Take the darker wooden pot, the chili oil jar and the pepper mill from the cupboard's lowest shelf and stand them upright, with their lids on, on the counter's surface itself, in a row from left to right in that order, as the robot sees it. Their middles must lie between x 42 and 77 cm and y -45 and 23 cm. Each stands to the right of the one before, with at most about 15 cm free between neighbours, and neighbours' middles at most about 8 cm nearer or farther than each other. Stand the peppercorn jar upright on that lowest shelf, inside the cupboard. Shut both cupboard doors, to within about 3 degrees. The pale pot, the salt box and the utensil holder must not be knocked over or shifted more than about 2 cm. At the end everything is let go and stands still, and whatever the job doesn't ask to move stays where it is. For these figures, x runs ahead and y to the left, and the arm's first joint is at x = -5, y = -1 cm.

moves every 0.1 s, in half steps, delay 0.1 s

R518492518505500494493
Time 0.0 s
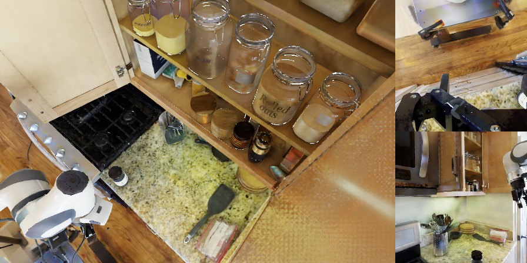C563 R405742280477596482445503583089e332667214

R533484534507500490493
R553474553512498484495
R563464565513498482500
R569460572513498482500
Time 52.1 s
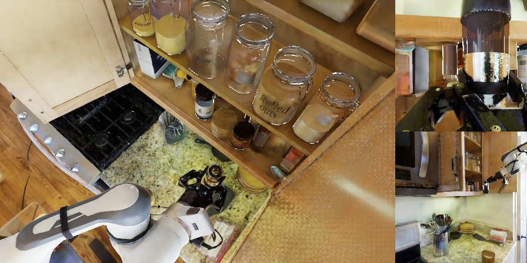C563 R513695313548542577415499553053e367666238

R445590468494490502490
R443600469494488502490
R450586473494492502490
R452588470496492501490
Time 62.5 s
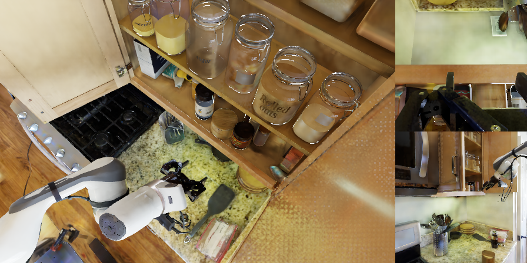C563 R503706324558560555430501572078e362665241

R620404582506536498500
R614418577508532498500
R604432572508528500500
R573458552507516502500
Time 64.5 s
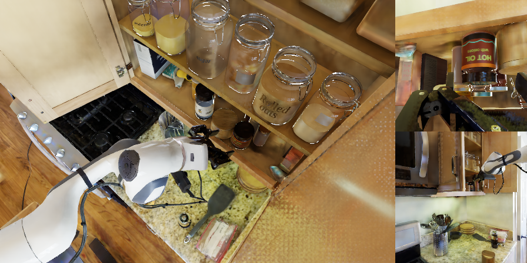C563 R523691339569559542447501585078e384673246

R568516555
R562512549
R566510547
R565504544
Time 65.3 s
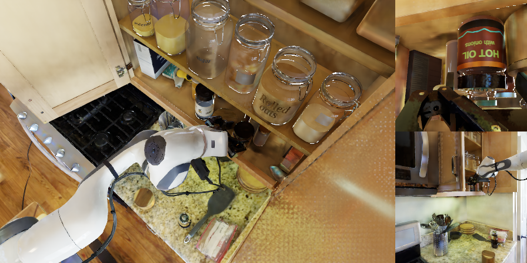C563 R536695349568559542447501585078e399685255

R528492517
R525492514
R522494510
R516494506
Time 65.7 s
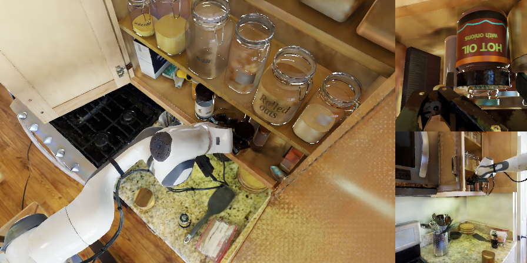C563 R539694351568559543447500585078e402688257

R511494503
R509494502
R506494500
R506496498500498500460
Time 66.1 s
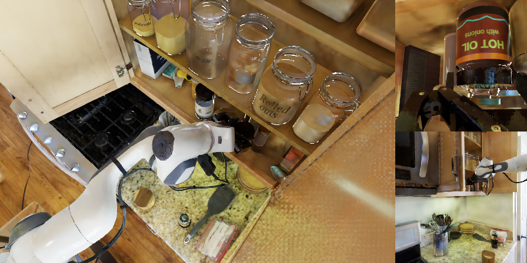C563 R540694352569559543447500585078e403690258

R504498499500498500460
R502500499500498500460
R501500502500498500460
R501500502500498500460
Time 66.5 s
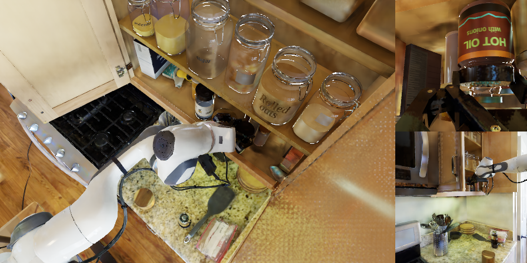C563 R540694351569559543447500585066e403690258

R501500502500498500460
hold
hold
hold
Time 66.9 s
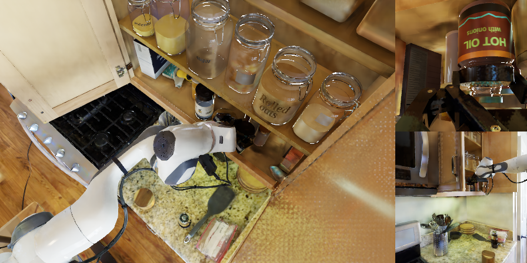C563 R541694351569559543447500585066e404691258

hold
R498492501
R498484501
R498470501
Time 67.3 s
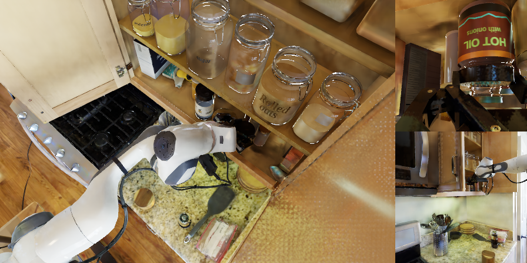C563 R541694351568559543447500585066e404691259

R498456501
R499456502
R501462502
R501472502
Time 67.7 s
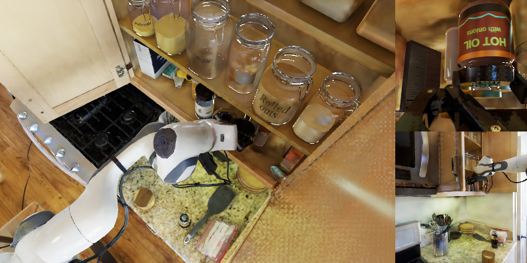C563 R540691351567560543447500585066e404692259

R502480501
R502482501
R502484501
R500488500
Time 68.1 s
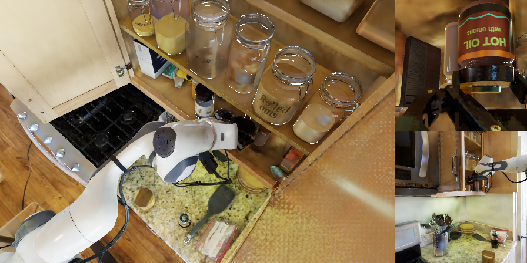C563 R540689352568559543447500585066e405693260

R500494500
hold
hold
hold
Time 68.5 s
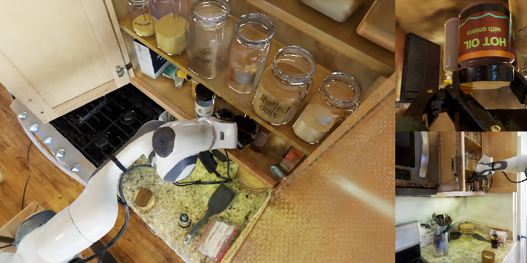C563 R540688352568559543447500585066e405693260

R479500479
R459498460
R438496439
R418498420496498501490
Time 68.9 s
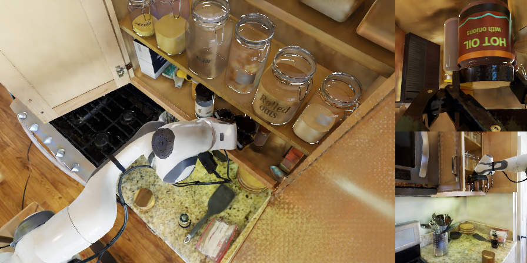C563 R539687350568558545446498584066e402689257

R403502410
R409508424494498502490
R399518432494490500490
R389528441496480499490
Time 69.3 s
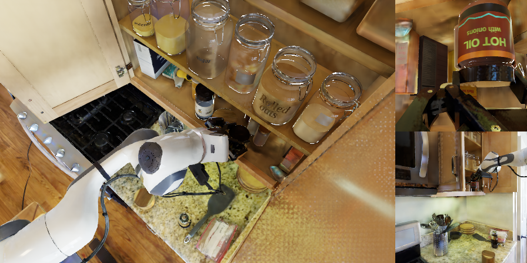C563 R532684341567558546445498583066e392678250

R385532440496474499490
R378536440494468500490
R374536441493462498490
R394534452491470496490
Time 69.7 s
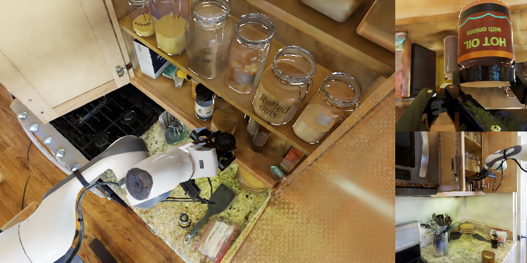C563 R519685336558557559431496572066e381671244

R392542452491468496490
R389550455489466499490
R401550460491470498490
R404560455491472498490
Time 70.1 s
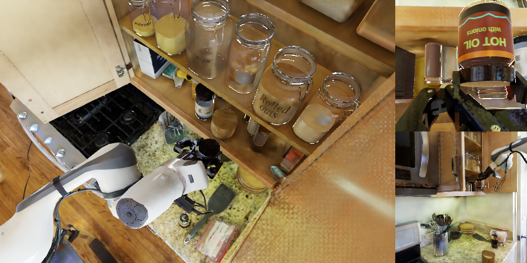C563 R508687332547556568418498558066e370667241

R405572453492474500490
R402584449492474500490
R420572455492482500490
R424578455492486500490
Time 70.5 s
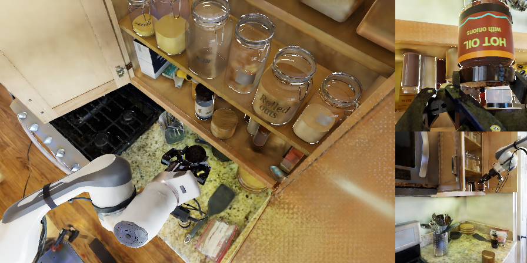C563 R498694329537556574411499545066e363665239

R425586457492488502490
R423598456492488502490
R434586459492492502490
R434590459492494502490
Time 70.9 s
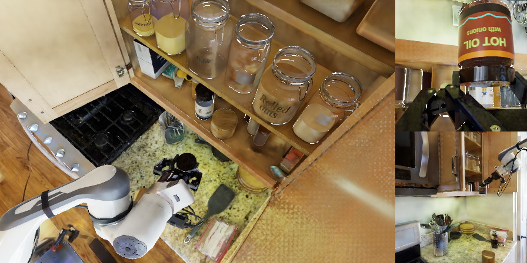C563 R491704326531556577407500538066e358664239

R432594459494494502490
R428602459494492502490
R437588462494496502490
R435590463494496502490
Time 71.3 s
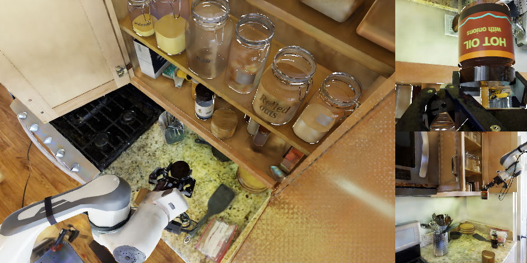C563 R485714324527557578406500533066e355664238

R433592463494494502490
R428600461495492504490
R435586463495494504490
R437588462495496504490
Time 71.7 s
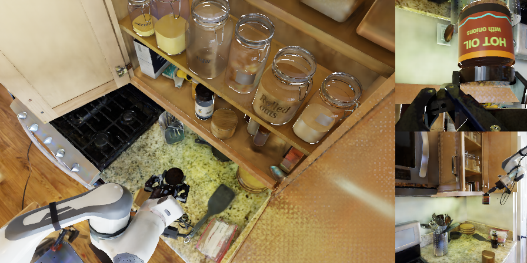C563 R480725322523557579404500528066e353664238

R436590465496496501490
R431600464496494501490
R438586466494496502490
R440590465495496504490
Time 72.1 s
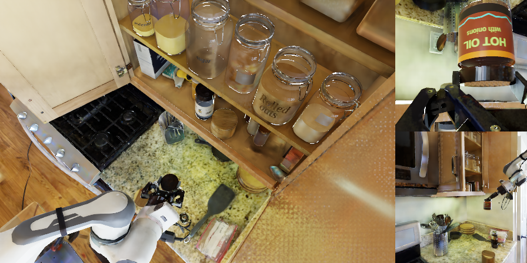C563 R475736320520557580403501524066e353664238

R440592465495496504490
R438602466497496503490
R445588468
R449594469495498504490
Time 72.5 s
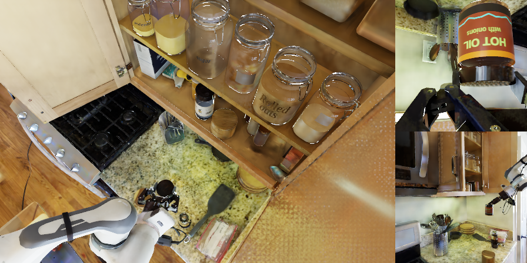C563 R470747318518557580402501521066e353664238

R452598472495498504490
R452610472
R459596474495500504490
R463602473494500502490
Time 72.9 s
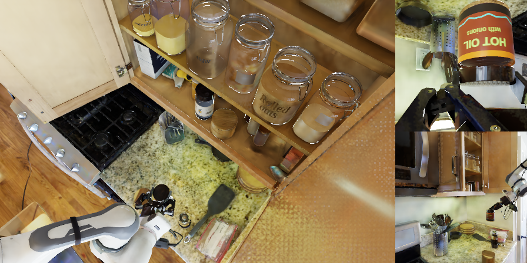C563 R466758317515556581402500519066e356664238

R467606472494502502490
R465616473492502502490
R467602474492502502490
R467604474492502502490
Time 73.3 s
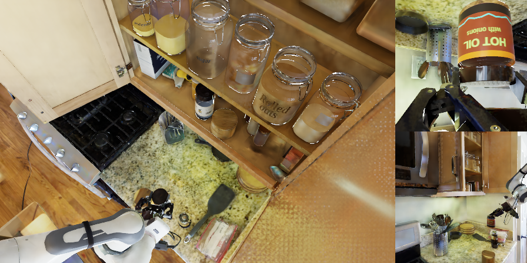C563 R463770316515556582402500518066e361665238

R468606476492504502490
R466614475492504502490
R466600477490502503490
R466602477491502505490
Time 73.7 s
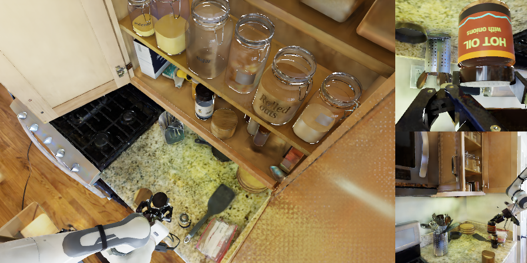C563 R462782315515555582402501518066e369666239

R466604477491502505490
R467612478492502502490
R467596478492502502490
R467600480493502504490
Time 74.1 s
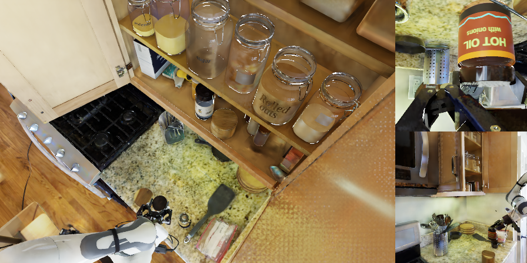C563 R460794315516556582402501518066e377669240

R469602480493502504490
R474602481492502502490
R476592482492500502490
R479582485493500504490e545526518
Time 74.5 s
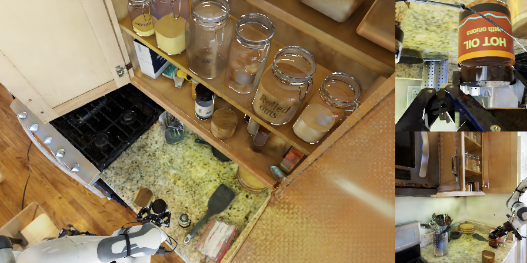C563 R458806314516556582402501519066e386673241

R482570487493500504490e537524518
R480558489493500504490
R477548492495500504490
R476540490
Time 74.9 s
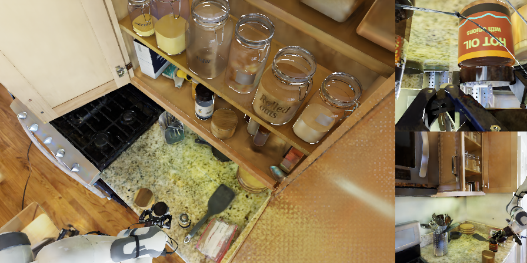C563 R459815313516557581402501519066e393677243

R476530488
R474528489495500506490
R474526489497500505490
R472526489
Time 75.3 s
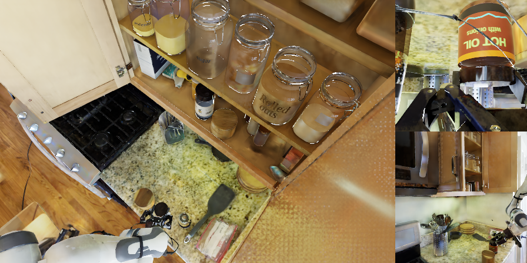C563 R460818314517557580402501519066e395679244

R471524488
R472524489e498502513
R472518489e493498512
R471512492
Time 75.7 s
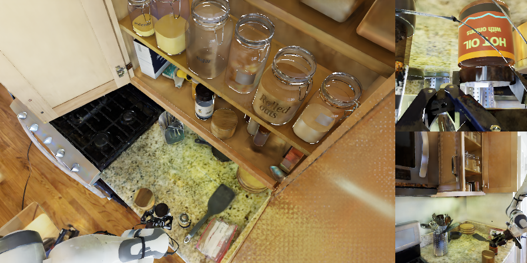C563 R460821313517557580402502520066e397680245

R469508492
R469504492
R472504489
R474502489
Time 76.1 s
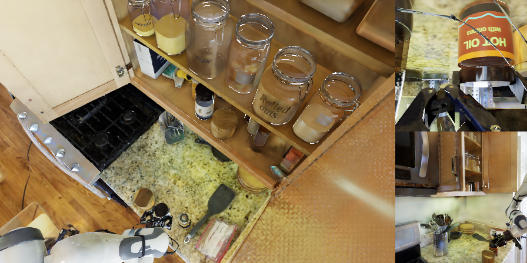C563 R459821314516557580402501519066e397680246

R478502488
R480502489
R487502491
R494500493
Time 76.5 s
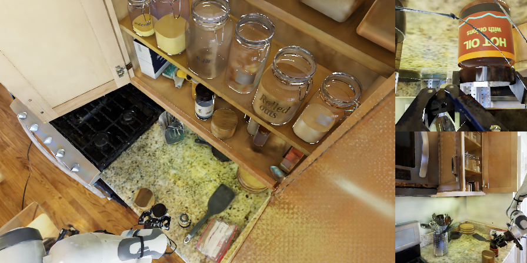C563 R456821313516558580402500519066e396680246

R499500496
R503500497
R503500497
R506500498
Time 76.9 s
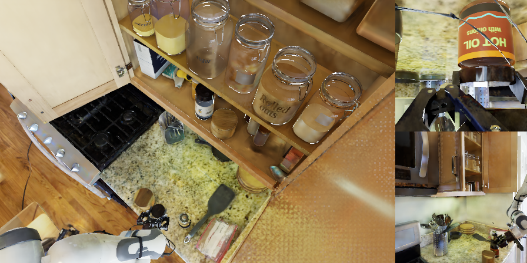C563 R456822312515558580402500519066e396679246

R506500498
R506500498
R504500499
R504500499
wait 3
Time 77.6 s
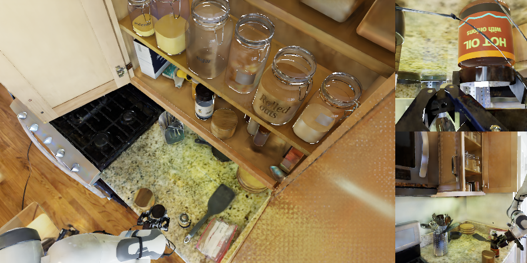C563 R456822312516558580402500520066e395679246

hold
hold
R501500504500498500514
R501500504500498500514
R501500504500500500514
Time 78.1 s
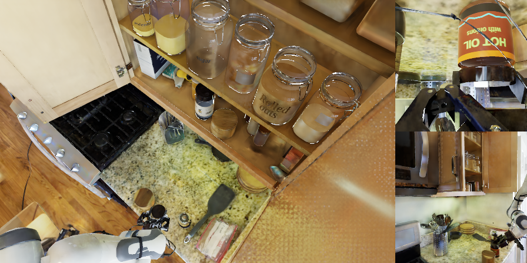C563 R456822312515559580402500519071e395679246

R501500504500500500508
hold
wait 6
R500476492
R497450482
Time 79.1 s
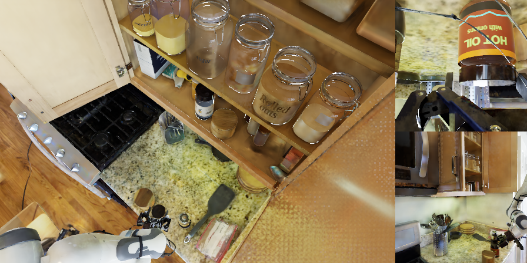C563 R456821312515559580402500519079e394678245

R498406463
R493372446500502500500
R495350426501506498509
R496342414503510497509
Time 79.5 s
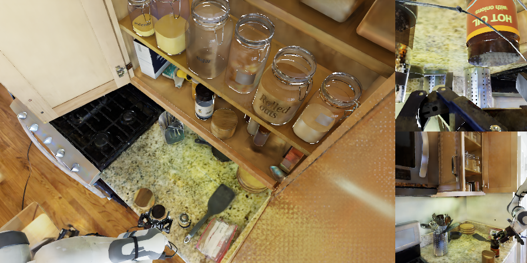C563 R460809307516559579402500520081e386673242

R501350402505516496507
R506358398508518498500
R511366397510520499500
R514372398511520501500
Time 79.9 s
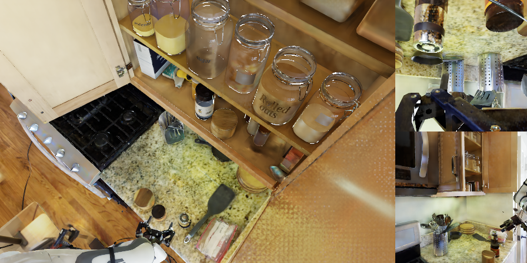C563 R465788292525559577405502530088e368666236

R516376399513518500500
R519376403512518499500
R520378405512518499500
R521380406512518499500
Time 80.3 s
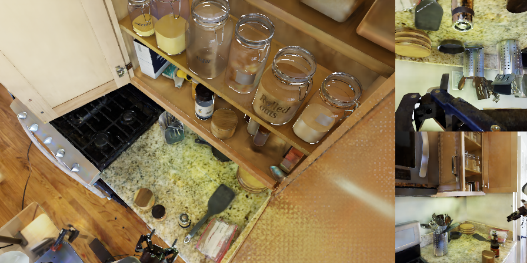C563 R473771276536556575409503541088e355664232

R523380408512518499500
R529378408512518499500
R537376412512518499500
R542376415512520499500
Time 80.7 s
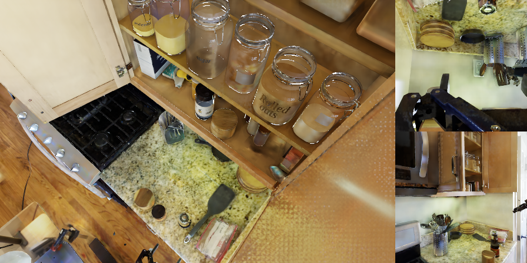C563 R479754261546553571415503553088e346663230

R549378419510520499500
R552380422510520499500e485502484
R559382424510522499500e496500485
R566384427508522500500
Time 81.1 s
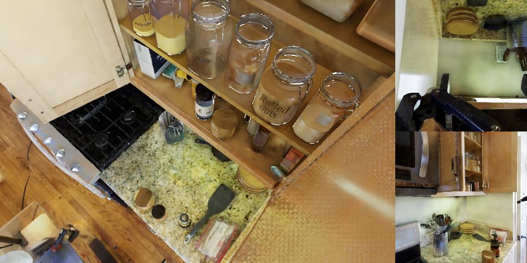C563 R487735247556550566423502564088e342664230

R572386433508524500500
R580388437506526500500
R574408447504522501500
R570426453502520501500
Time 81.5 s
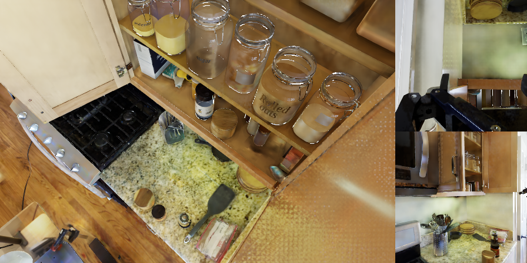C563 R497716237566546559433501574088e342664229

R551464468503512503500
R534492482501504504500
R522510491
R515516496
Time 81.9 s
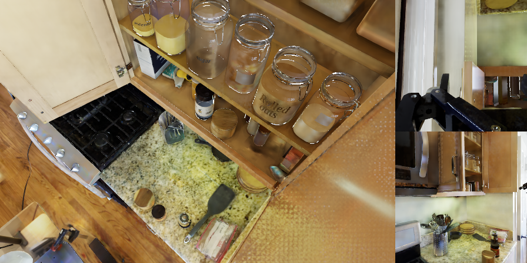C563 R502710233570546555438501578088e344664229

R512514497
R510514497
R508510498
R506508498
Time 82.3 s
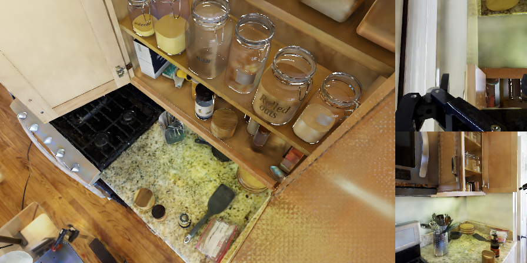C563 R503711233569547555438501578088e345664229

hold
hold
R495498504
R495496504
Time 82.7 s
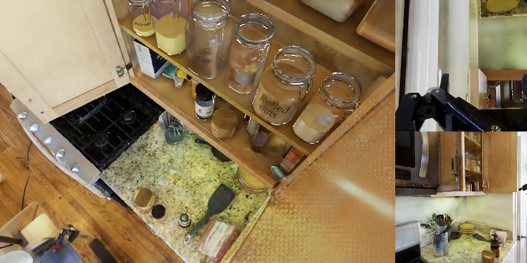C563 R504712233569547555437500578088e347663228

R495498504
R496498501
R496498501
R496498501
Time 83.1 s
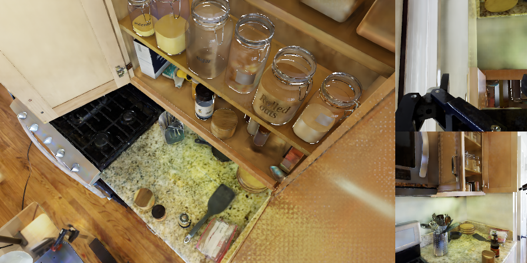C563 R504712233568547556437500577088e347663228

R496498501
R496498501
R511498518
R526498532
R539498547
R552500556
R555504546
R554506536500506500500
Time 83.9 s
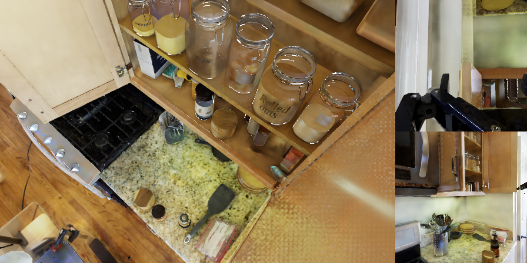C563 R507711240567547558435500576088e349663229

R541506528500506500500
R530504525501508498500
R501502539501506498500
R474502553501504498500
